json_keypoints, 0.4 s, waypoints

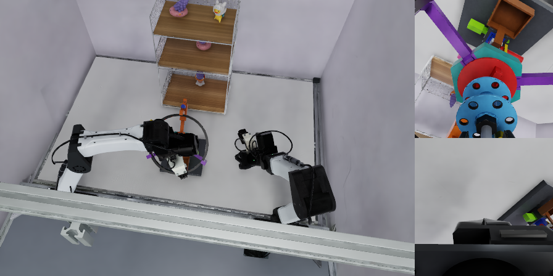R 257 -212 64, 35 61 -71, -58 74 35, 0. L 174 6 236, 57 -2 -82, -36 89 -27, 25. Camera -390 -180 1202, 53 7 -84, 15 -99 1
{"right": {"points": [215.4, -285.0, 149.1, 262.8, -218.9, 60.3, 251.3, -204.2, 67.4]}, "left": {"points": [105.3, 8.3, 334.4, 165.6, 26.2, 229.8, 181.7, -13.9, 241.8]}}

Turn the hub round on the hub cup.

{"right": {"points": [215.2, -284.9, 149.1, 262.8, -218.9, 60.3, 251.3, -204.2, 67.3]}, "left": {"points": [105.6, 8.8, 335.7, 158.9, 20.8, 226.5, 188.2, -7.2, 247.2]}}
